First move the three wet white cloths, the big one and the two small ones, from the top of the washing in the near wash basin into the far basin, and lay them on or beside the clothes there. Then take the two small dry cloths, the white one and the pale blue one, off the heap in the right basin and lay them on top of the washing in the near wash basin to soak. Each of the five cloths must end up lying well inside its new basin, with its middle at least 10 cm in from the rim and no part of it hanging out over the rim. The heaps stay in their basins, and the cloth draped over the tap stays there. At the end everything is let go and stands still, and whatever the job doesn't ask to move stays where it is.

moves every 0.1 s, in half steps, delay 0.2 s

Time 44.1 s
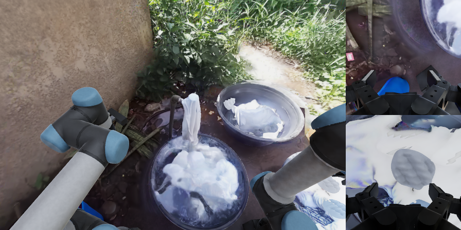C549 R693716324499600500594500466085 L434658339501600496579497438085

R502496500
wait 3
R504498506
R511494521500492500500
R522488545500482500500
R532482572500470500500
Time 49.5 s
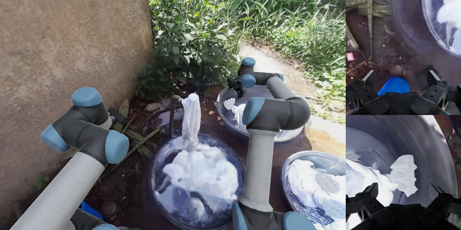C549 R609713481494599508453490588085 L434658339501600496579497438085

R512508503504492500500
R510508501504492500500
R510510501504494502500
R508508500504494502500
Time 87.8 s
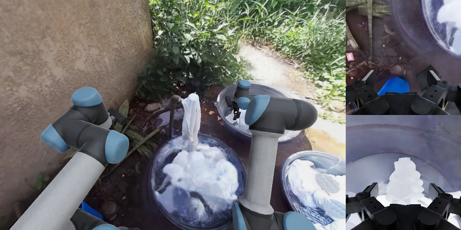C549 R608739454499600500496500600084 L434658339501600496579497438085

R502510500
R502510500
R502508500
R502508500
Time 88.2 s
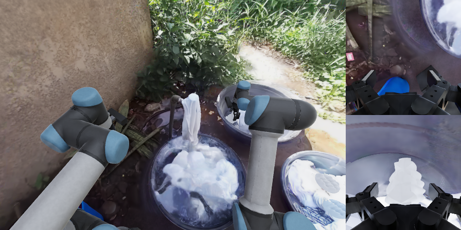C549 R607741454499600500496500600084 L434658339501600496579497438085

R502506500
hold
hold
R502498500500500500483
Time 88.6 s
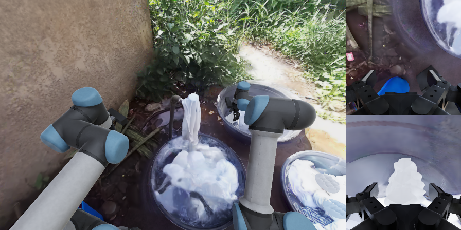C549 R608742454499600500496500600084 L434658339501600496579497438085

R502494500500500500483
R502492500500500500468
R502488500500500500482
R502484502500500498468
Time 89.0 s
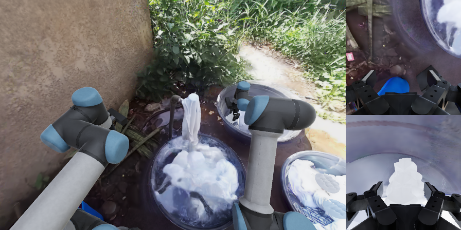C549 R607742454499600499496501600067 L434658339501600496579497438085

R502482502502500498482
R502482504502500500460
R500484504502500500465
R502486504502500500467
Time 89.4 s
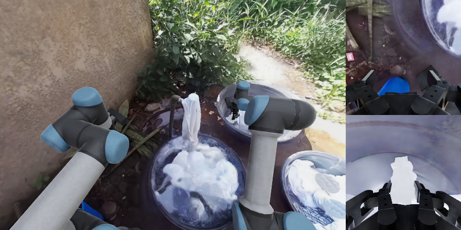C549 R607741454500600499496501600033 L434658339501600496579497438085

R502486504502500500470
R502486504502500500470
R502486504502500500470
R502490504
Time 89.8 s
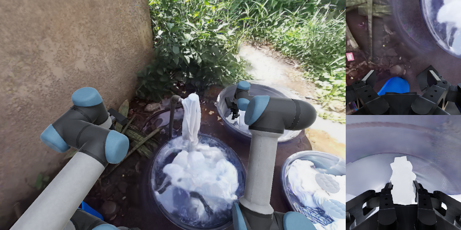C549 R607741454500600499496501600030 L434658339501600496579497438085

R502494502
hold
hold
hold
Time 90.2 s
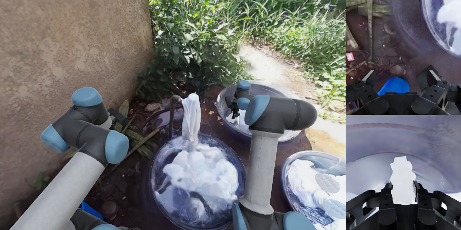C549 R608740454500600500496500600030 L434658339501600496579497438085

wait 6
R496482502
R492464504
R486436505
R482420505
R484404505500502504490
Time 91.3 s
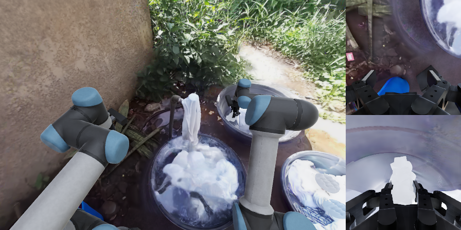C549 R607734454500600500496500600030 L434658339501600496579497438085

R488400505501502510490
R502396502501504518490
R514394499501504522490
R530418496501504528490
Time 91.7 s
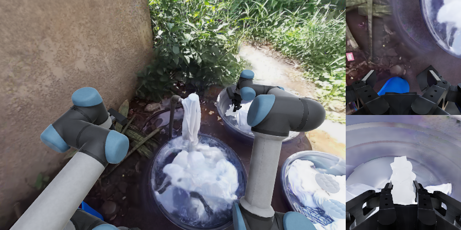C549 R605716455494600500497500600030 L434658339501600496579497438085

R536444494502506534490
R536472494502506530490
R530480496503504524490
R528488495501502520490
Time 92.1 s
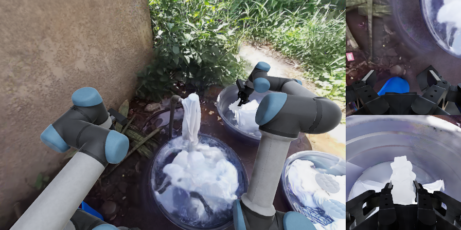C549 R610705454477597501501499600030 L434658339501600496579497438085

R528488495501504520490
R530488496501504520490
R528492495501504520490
R530492496501502520490
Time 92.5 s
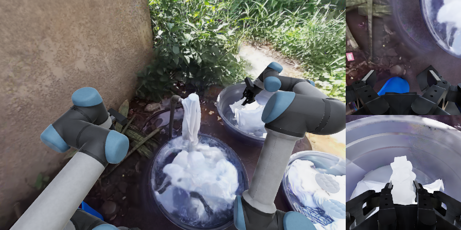C549 R616703453464593503503499600030 L434658339501600496579497438085

R528496495499504518490
R522500497499502514490
R520504495499504516490
R524504495499502520490
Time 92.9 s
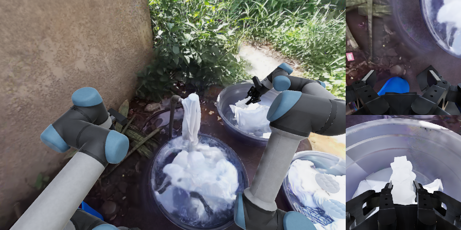C549 R621700452452588504506498600030 L434658339501600496579497438085

R530506494499504524490
R524506495499502520490
R524510495501504520490
R524512495501504524490
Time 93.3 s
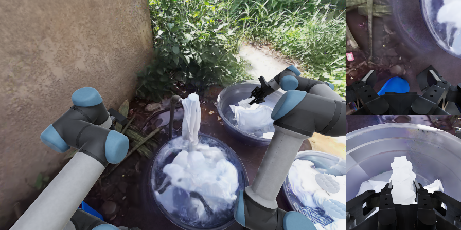C549 R626699451442581506508499600030 L434658339501600496579497438085

R520514497499504520490
R520516497497502514490
R522518497498502508490
R530522494500502508490
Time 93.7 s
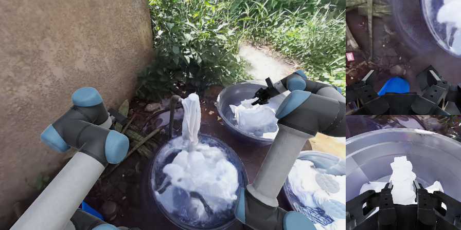C549 R630699450433574507510499599030 L434658339501600496579497438085

R526524495500502508490
R522524495500500506490
R518526497498500506490
R516524495498500506490
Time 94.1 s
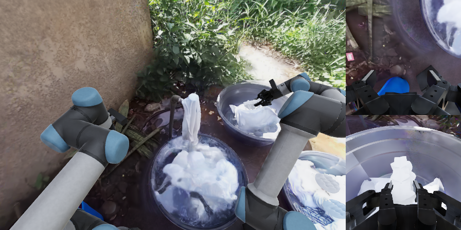C549 R635702449430571509511499599030 L434658339501600496579497438085

R512520499
R508518498500502504490
R508520498500502504490
R510522497
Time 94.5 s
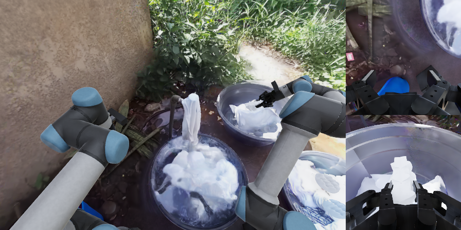C549 R637704448429569509511499599030 L434658339501600496579497438085

R508520498498500504490
R508520498498500504490
R506520498
R506518498500500504490
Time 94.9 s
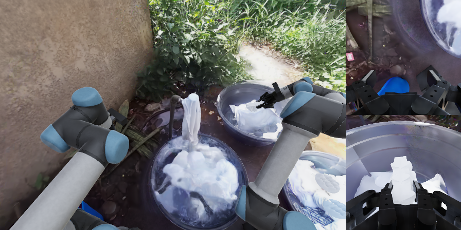C549 R639706448427568509512499599030 L434658339501600496579497438085

R504516498
R504516498
R504516498498500504490
R504518498
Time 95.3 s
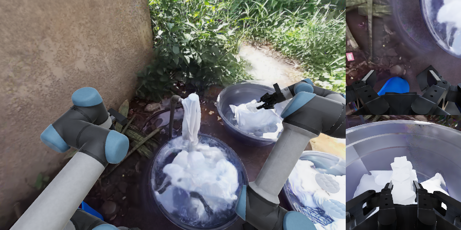C549 R640707448426567509512499599030 L434658339501600496579497438085

R504516498
R502516500
R502516500
R502516500498500502490
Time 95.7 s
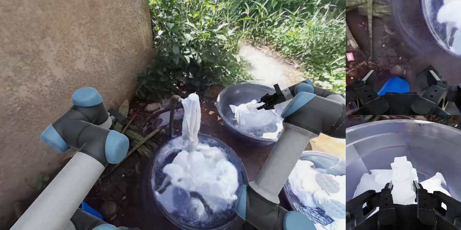C549 R641708448426566509512499599030 L434658339501600496579497438085

R504514498
R504514498498502504490
R504514498
R502516498
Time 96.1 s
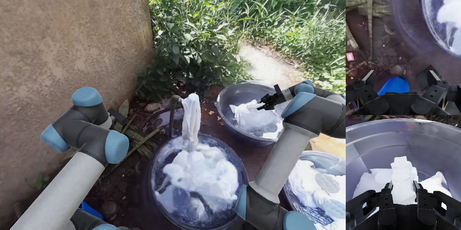C549 R641709448425566509512500599030 L434658339501600496579497438085

R500516498
R502518498
R502518498500500504490
R502516498
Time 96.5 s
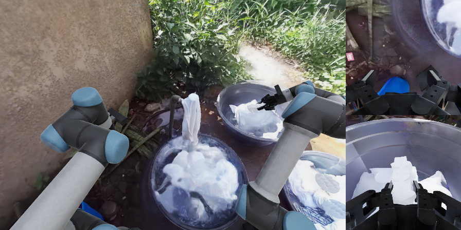C549 R642709447425565510513500599030 L434658339501600496579497438085

R500512498
R498512498
R498512498
R498508500
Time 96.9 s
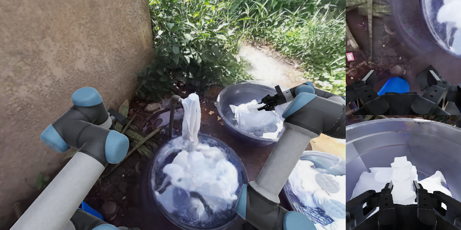C549 R642710447424564510513499599029 L434658339501600496579497438085

R498504500
hold
hold
hold
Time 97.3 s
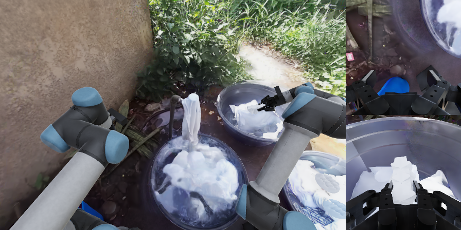C549 R642711447424564510513500599029 L434658339501600496579497438085

R498504498
R498506496
R498506494
R500504494
R500502494
R500500496
R502498496
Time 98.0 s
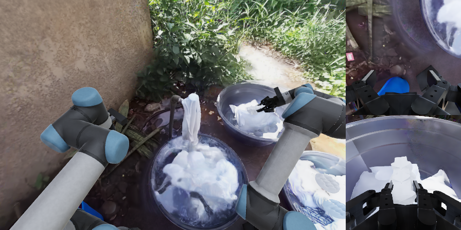C549 R642713446424564509513500599029 L434658339501600496579497438085

R502498496
R502498496
R502498494
R502496494
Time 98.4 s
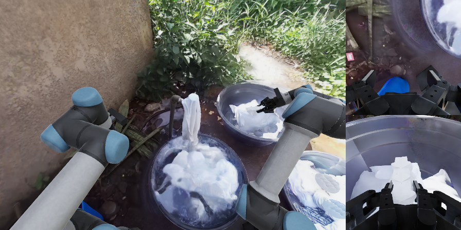C549 R641714446424564509513500599029 L434658339501600496579497438085

R502496494
R502496496
R502498494
R502498494
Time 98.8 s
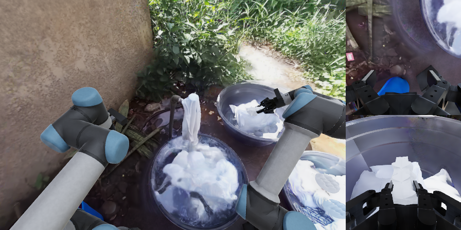C549 R641714445424564510513500599029 L434658339501600496579497438085

R502498494
R502496496500500498517
R502496496500500498517
R502496496498500498517
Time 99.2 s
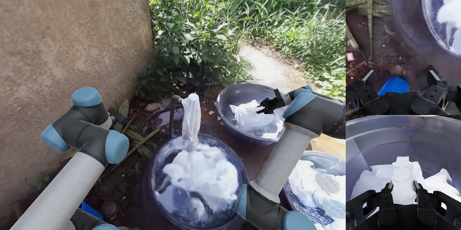C549 R641715445424564510513500599029 L434658339501600496579497438085

R500496496500498498510
R500496498
hold
hold
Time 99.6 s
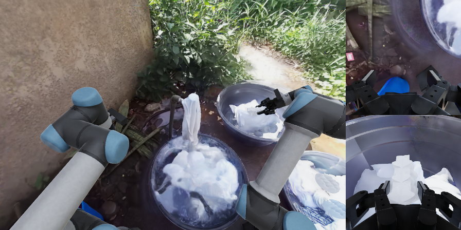C549 R642715444424564509512500599046 L434658339501600496579497438085

hold
hold
hold
hold
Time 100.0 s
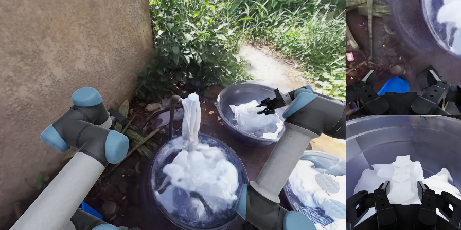C549 R642714444424565509512500599046 L434658339501600496579497438085

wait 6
R500500502500502502539
R502498502500502502539
R508478500500502502537
R516458497498500502525
R527440489498502500512
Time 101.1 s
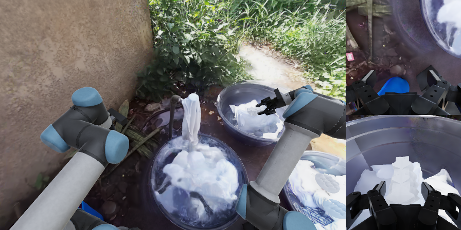C549 R642713444424564510513500599072 L434658339501600496579497438085

R531438486498502496500
R529452483495510484500
R525468487489516471500
R525476485486520465500
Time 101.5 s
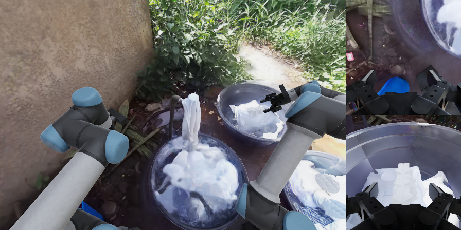C549 R646703442426567510514501599085 L434658339501600496579497438085

R525474483486520463500
R525472479486520463500
R525472477486520463500
R525472475486520465500
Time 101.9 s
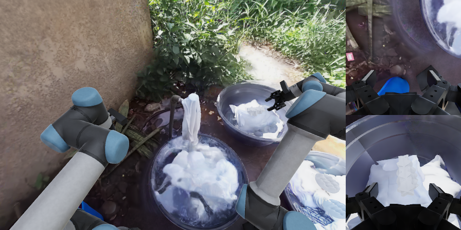C549 R650698439445583512527504596085 L434658339501600496579497438085

R525472475486520465500
R527470477486520463500
R527470477486520463500
R525472475486520463500
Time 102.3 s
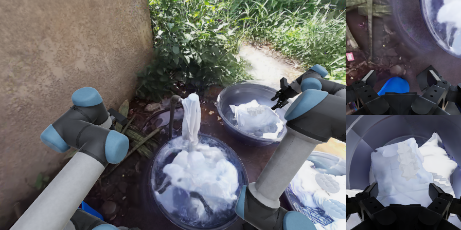C549 R656692435468594509540505591085 L434658339501600496579497438085

R525472475486520463500
R523474477486518465500
R523474479488518469500
R513486487493512482500
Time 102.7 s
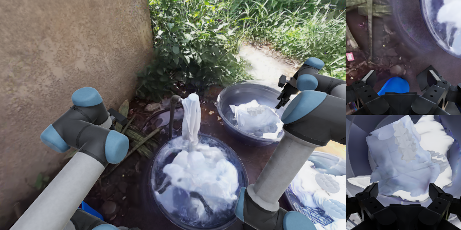C549 R661686431492600503552501585085 L434658339501600496579497438085

R504496494496506494500
R498504500
R498504500
R500506500
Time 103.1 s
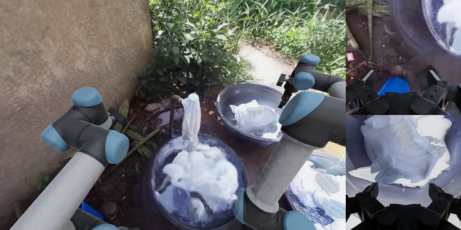C549 R662684429500600500557500582085 L434658339501600496579497438085

R500506500
R500506500
R500504500
hold
hold
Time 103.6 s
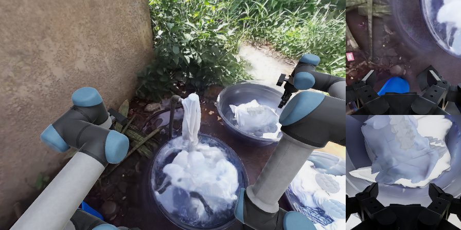C549 R662684429500600500557500582085 L434658339501600496579497438085

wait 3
R511504491500502500500
R538512464500514500500
R576522422500530500500
R609532378500548498500
R625540336500560498500
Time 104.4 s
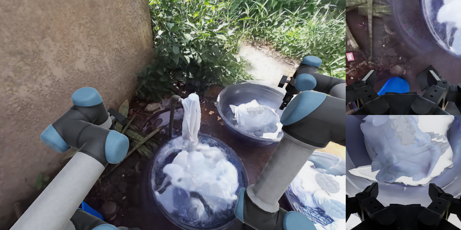C549 R668687424499600500563501578085 L434658339501600496579497438085

R627548302502570498500
R614554276502576500500
R593558261502580498500
R563560259500580498500
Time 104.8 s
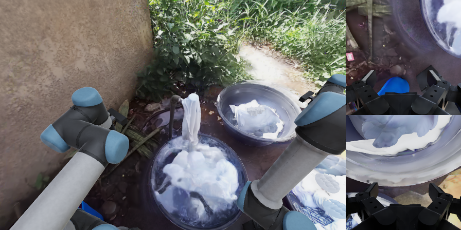C549 R690697390499600500589501545085 L434658339501600496579497438085

R532560267500578498500
R505556286500574500500
R486550313500568498500
R476542351500558498500
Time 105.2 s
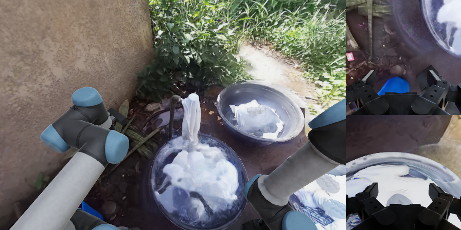C549 R698709347499600500600501496085 L434658339501600496579497438085

R474532390500544498500
R481518433500526500500
R490506469500510498500
R498500492
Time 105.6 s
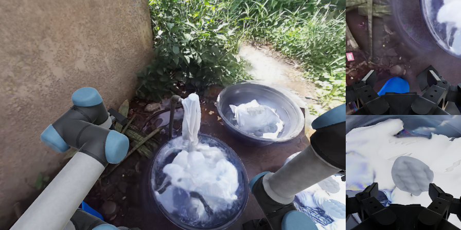C549 R694716325499600500594501467085 L434658339501600496579497438085

hold
hold
hold
hold
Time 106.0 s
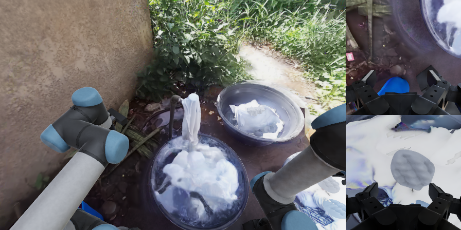C549 R693716324500600500594500466085 L434658339501600496579497438085

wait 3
R508506500500500500463
R516512505500500500463
R522518507500500502465
R522518507500500502480
R524518507500500500495
